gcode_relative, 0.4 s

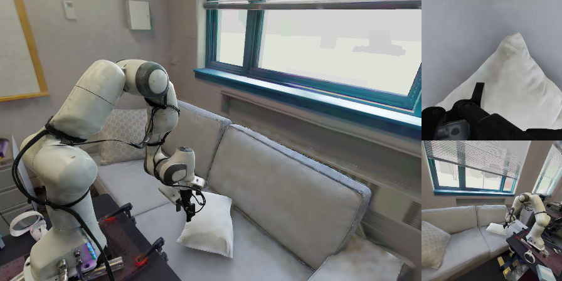R 415 27 223, -11 -5 -99, 7 100 -6, 82. Camera -68 -651 1036, 62 65 -44, 73 -68 3

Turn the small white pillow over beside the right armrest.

G91 G1 X-22.2 Y2.0 Z-28.4 A-0.4 B0.0 C1.1 S82.2
